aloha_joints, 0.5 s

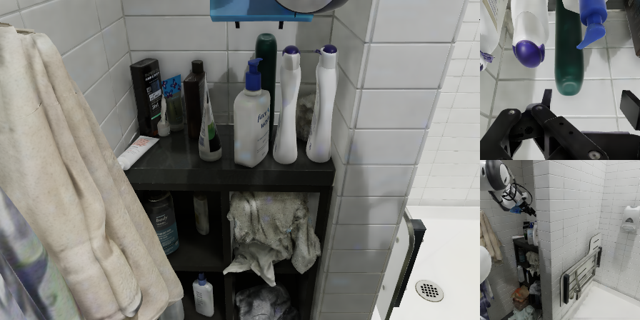R joints 24 31 3 -79 -48 136 72, 787 290 389, 67 -22 -71, 31 95 1, 73. Camera 135 471 522, 83 -18 -53, -22 -98 -1
[0.416, 0.544, 0.053, -1.383, -0.842, 2.381, 1.259, 0.83]

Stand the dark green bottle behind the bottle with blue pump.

[0.429, 0.341, 0.108, -1.598, -0.762, 2.311, 1.249, 0.83]
